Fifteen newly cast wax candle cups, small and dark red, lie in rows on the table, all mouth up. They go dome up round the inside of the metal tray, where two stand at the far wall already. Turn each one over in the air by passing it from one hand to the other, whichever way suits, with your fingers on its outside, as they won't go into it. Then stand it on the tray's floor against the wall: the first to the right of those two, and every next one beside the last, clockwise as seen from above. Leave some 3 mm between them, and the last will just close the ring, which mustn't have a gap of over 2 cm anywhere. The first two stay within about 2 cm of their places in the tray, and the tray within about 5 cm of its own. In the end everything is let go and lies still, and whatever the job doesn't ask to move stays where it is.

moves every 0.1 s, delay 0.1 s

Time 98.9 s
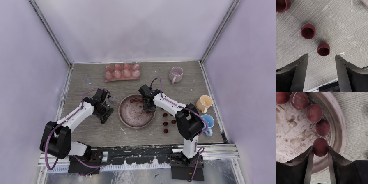C561 R519740350503596528597504477028 L442736335512597519579502439055

R506499496498501497500 L495501491496499502500
R504499498 L496501493497499502500
L498500496
hold
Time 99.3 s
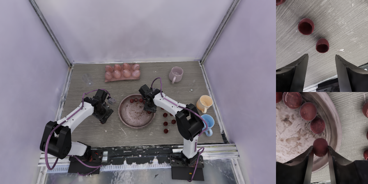C561 R521739349507596526597500476028 L441736333510598516580501440055

hold
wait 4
R500505500 L501506501
R499510500 L502512501
R499514500 L502517501
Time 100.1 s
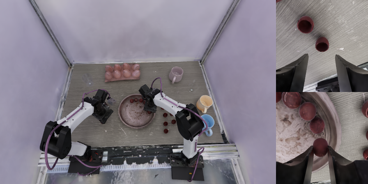C561 R521739349507596526597500476028 L441737332509598515580501440055

R500517499 L501520500
R500517498 L499520497
R501516497 L498519496
R501515497 L498517496
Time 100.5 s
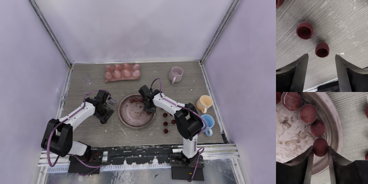C561 R521742349507596526597500476028 L441740333510598516580502440055

R501515497 L498517496
R502515496 L498518495
R502515497 L498518495
R502513497 L498515495
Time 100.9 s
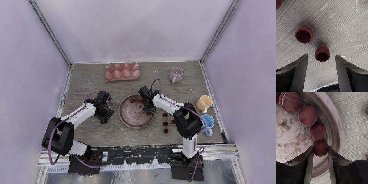C561 R521744349506596526597500476028 L441742334510598516580502440055

R502510497 L498512495
R502509496 L498509495
R502508496 L497509494
R502508496 L497509493
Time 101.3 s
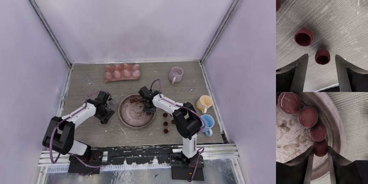C561 R521745350506596526597500476028 L442744334510598517580502440055

R502508496 L497509493
R502507496 L497507493
R501504498 L499504497
hold
